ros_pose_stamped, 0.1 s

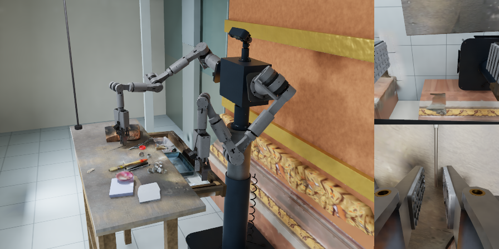R 592 -248 30, -1 0 -100, 43 -90 0, 17. L 382 434 113, 2 1 -100, -3 -100 -1, 81. Camera 894 1675 836, -32 -88 -34, -94 34 0
right_pose: {position: {x: 0.5923, y: -0.2476, z: 0.0299}, orientation: {x: 0.976, y: 0.220, z: -0.005, w: 0.001}}
right_gripper: {position: 0.0168}
left_pose: {position: {x: 0.3815, y: 0.4340, z: 0.1132}, orientation: {x: -1.000, y: 0.015, z: -0.009, w: 0.005}}
left_gripper: {position: 0.0806}

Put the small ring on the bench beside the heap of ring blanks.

right_pose: {position: {x: 0.5932, y: -0.2476, z: 0.0436}, orientation: {x: 0.977, y: 0.215, z: -0.004, w: 0.001}}
right_gripper: {position: 0.0376}
left_pose: {position: {x: 0.3805, y: 0.4365, z: 0.1130}, orientation: {x: -1.000, y: 0.015, z: -0.008, w: 0.006}}
